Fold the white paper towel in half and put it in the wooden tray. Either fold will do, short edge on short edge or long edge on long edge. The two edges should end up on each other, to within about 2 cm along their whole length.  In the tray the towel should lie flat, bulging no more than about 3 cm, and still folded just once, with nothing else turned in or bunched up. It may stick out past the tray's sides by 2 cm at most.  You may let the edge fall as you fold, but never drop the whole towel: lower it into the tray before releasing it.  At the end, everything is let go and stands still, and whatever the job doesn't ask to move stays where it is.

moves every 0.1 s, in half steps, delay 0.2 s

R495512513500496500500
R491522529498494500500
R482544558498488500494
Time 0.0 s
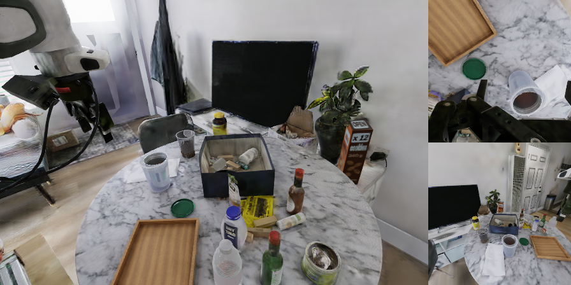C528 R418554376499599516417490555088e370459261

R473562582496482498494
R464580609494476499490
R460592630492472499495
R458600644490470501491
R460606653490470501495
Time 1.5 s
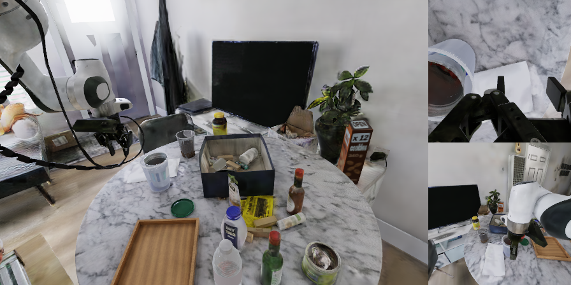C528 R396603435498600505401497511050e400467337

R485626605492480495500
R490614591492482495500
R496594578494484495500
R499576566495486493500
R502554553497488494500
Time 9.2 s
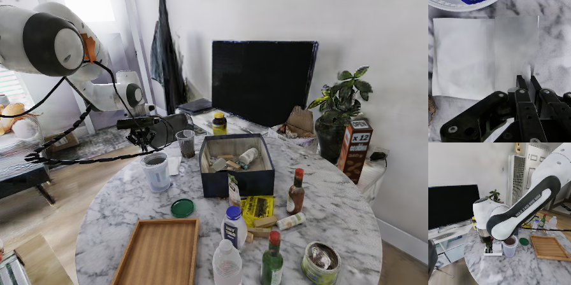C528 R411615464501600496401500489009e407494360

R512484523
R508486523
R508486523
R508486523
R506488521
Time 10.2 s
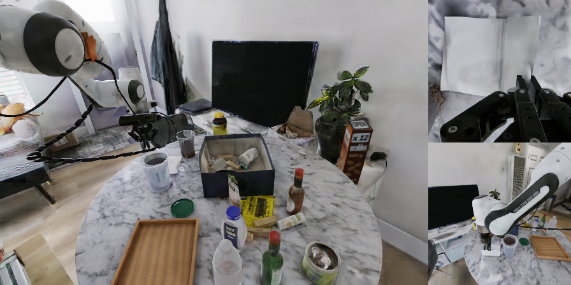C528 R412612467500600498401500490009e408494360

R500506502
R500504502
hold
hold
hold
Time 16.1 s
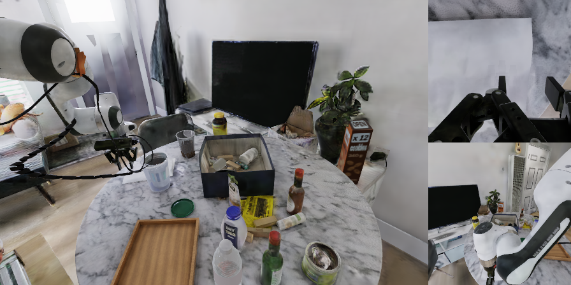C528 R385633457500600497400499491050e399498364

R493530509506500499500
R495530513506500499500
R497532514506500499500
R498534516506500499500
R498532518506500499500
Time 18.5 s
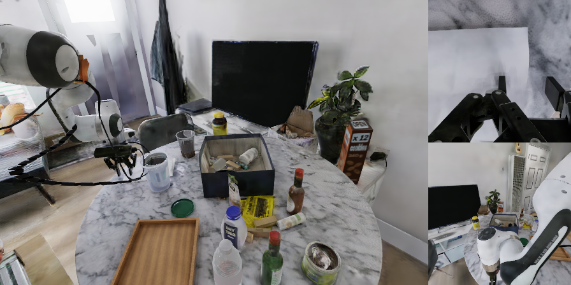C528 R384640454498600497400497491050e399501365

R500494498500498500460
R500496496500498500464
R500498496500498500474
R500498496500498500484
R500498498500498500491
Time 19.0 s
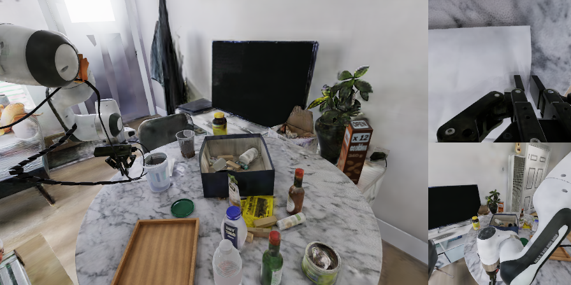C528 R384639454498600497400497491009e399500365

R500498500500498500491
R502498500500498500491
hold
hold
hold
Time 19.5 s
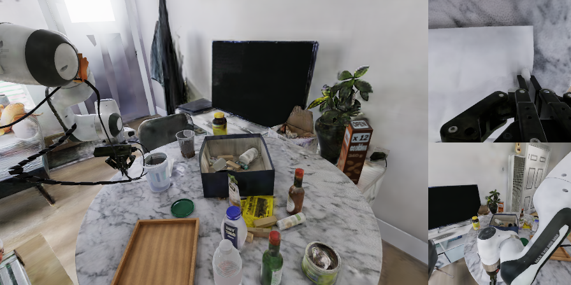C528 R384639454498600497401497490009e399500365

hold
R504484504
R505468507
R509454513
R512446517
R508460515
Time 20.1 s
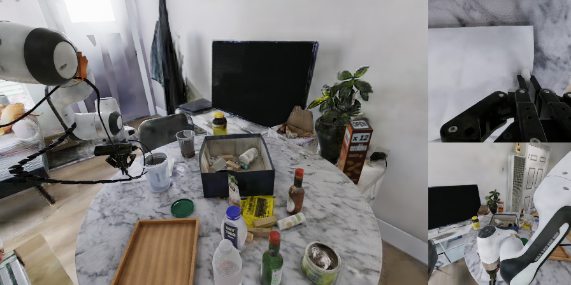C528 R384637455498600497401497490009e399499364

R505476511
R501494506
R498504504
R498506504
R497506506
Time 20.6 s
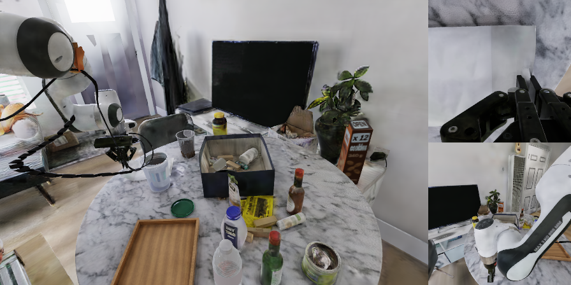C528 R386630456498600497401498490009e400495363

R497506506
R497506506
R497506506
R499506506
R499506506
R499504506
R499502508
R499502506
R500500504
hold
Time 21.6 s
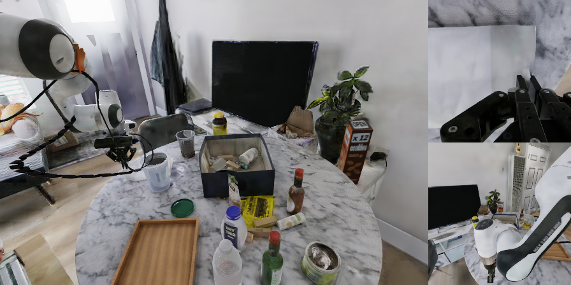C528 R386631457497600497401497490009e400496363

hold
R511480509
R520462516
R533444526
R543430531
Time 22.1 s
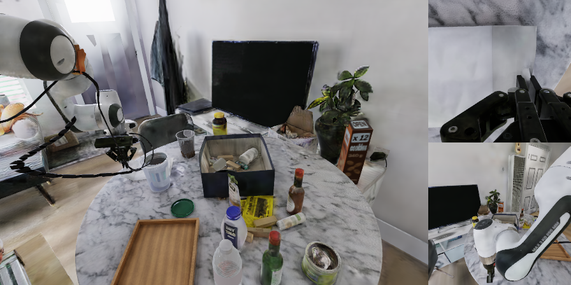C528 R386630458498600497401497490009e400496363

R556424526
R562424521
R571434514
R576444508
R564458503
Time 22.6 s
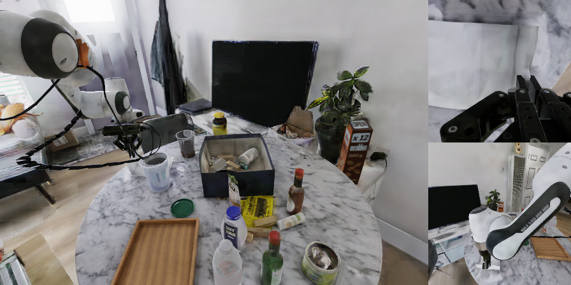C528 R397619464497600497401497490009e403495362

R552468500
R528478497
R511484495
R499488494
R497488494
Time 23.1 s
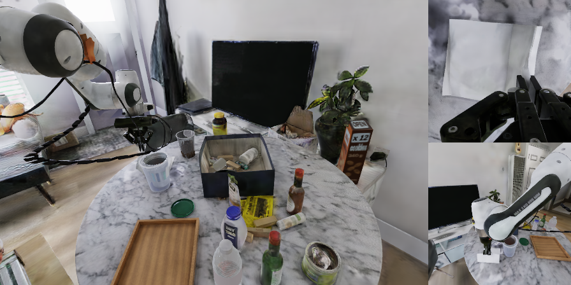C528 R407614466497600497401497490009e407494361

R499490494
R501490494
R501490494
R501492494
R501496494
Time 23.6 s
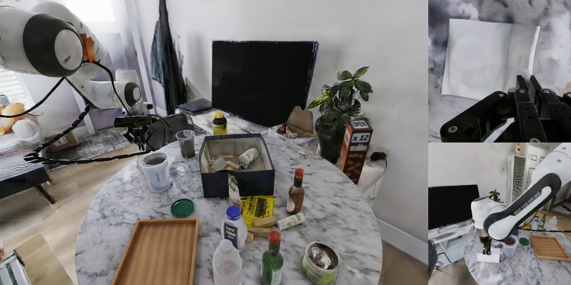C528 R406614466497600497401497490009e407494361

R501500492
R499502492
R501504494
hold
hold
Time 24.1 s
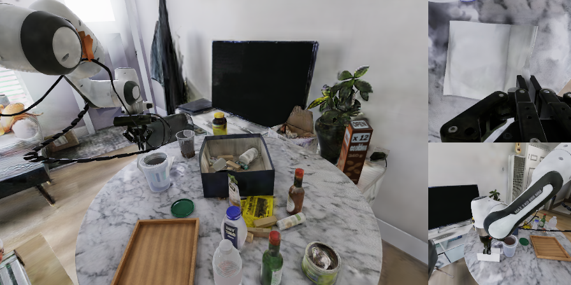C528 R406613465497600496401497490009e406493360

R504500502
R502500504
R502500504
R500500504
R500502504
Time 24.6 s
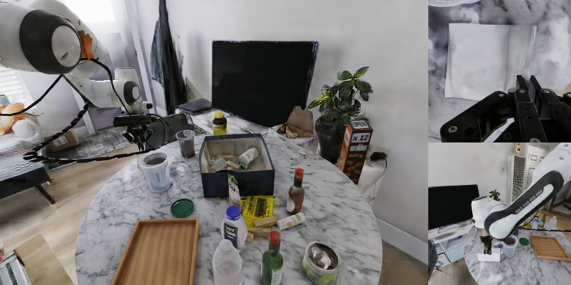C528 R406613464497600496401497490009e406493360

R500502504
hold
hold
hold
hold
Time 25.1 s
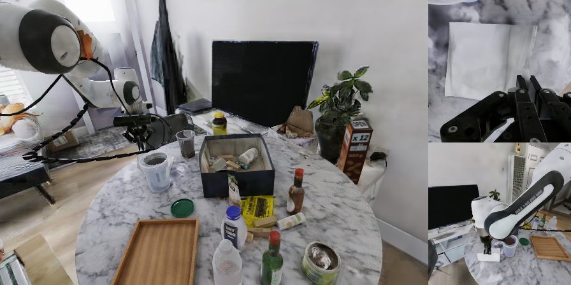C528 R406613465498600497401497490009e406493360

hold
R526500503500502498491
R550500503
R586510507502504498491
R609520512
R617542516504504500491
R614568522
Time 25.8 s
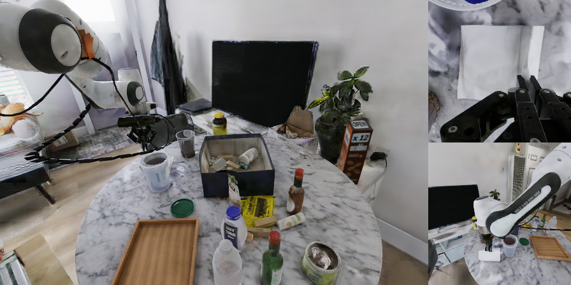C528 R415614464500600497400500491009e408494360

R590590526504502500491
R569606530
R543600531504502500533
R529586531502500502533
R519572528502500502532
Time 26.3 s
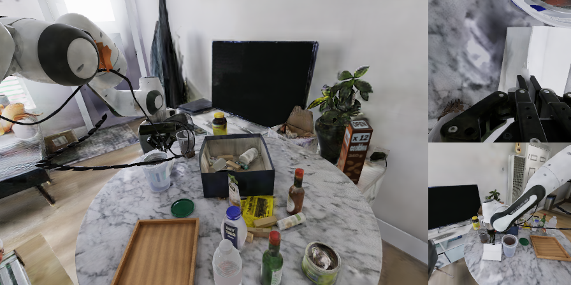C528 R432624464501600498400501493009e414500361

R515562526502500500522
R512554523502500500513
R510550519
R510544519
R510542519
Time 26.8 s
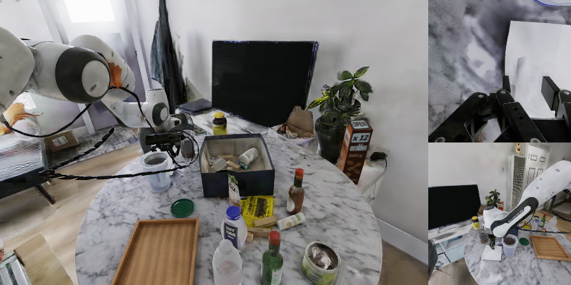C528 R434635465500600499400500494042e415509364

R510532517
R508524517
R508518517502498498460
R508516517502498498460
R506516515502498498462
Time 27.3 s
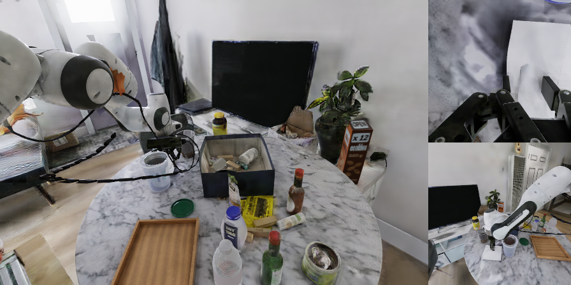C528 R434639465500600499400500494040e416512365

R505518511500498500472
R501518508500500500482
R499518506500500500488
R499516506500500500488
R499516506500500500488
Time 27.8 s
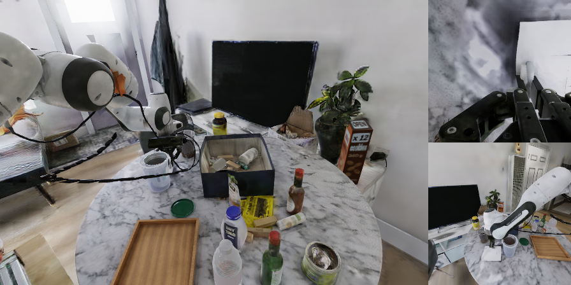C528 R435639466500600500400500494012e416513365

R499516506
R499516506
R499516506
R499516506
R497496506
R495478506
R492442503
R488408501
R485376494498500500491
R481356486496500502491
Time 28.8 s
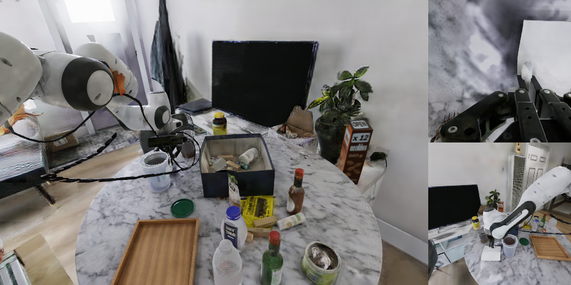C528 R435635469501600502400501493009e415511365

R478350476494502501491
R475352467492502501491
R476370461492502503491
R476388459494504503491
R478418459494504503491
